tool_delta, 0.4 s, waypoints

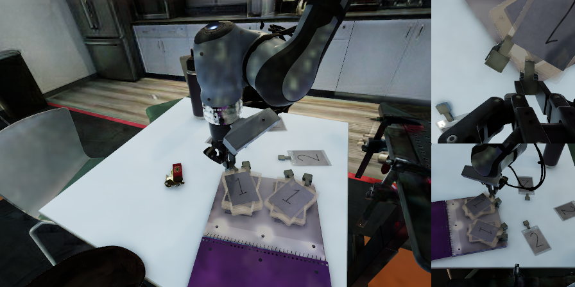R 8 403 436, 6 99 11, -78 11 -62, 20. Camera 467, -5 61 79, 100 7 0

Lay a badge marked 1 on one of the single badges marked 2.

R499495477500499497480
